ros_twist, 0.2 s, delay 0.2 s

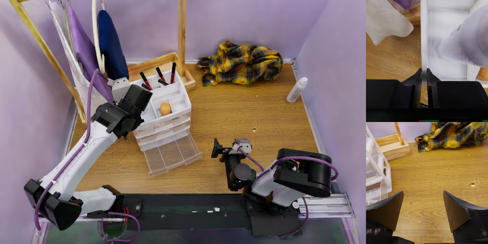R 232 -134 117, 100 3 0, 3 -100 -8, 77. L 265 229 242, 67 26 -70, 36 -93 0, 8. Camera -160 45 958, 50 -1 -87, -1 -100 0

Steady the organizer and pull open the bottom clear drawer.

right_twist: {linear: {x: 0.076, y: -0.084, z: 0.000}, angular: {x: -0.05, y: 0.00, z: -0.06}}
right_gripper: {position: 0.078}
left_twist: {linear: {x: -0.006, y: 0.000, z: -0.009}, angular: {x: -0.02, y: 0.09, z: -0.01}}
left_gripper: {position: 0.000}
